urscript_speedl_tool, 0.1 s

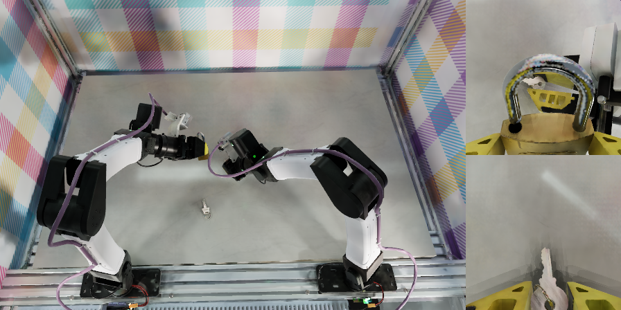R -1 928 522, -40 79 46, 72 -4 69, 18. L -94 838 512, 77 60 22, 64 -70 -32, 47. Camera 948, 0 86 51, 100 0 0

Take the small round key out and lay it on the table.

speedl(in_tool([-0.012, -0.004, 0.034, -0.05, 0.03, -0.02]), a=5) # right
rq_move(255) # right
speedl(in_tool([0.006, -0.035, -0.013, -0.02, 0.22, 0.65]), a=5) # left
rq_move(249) # left
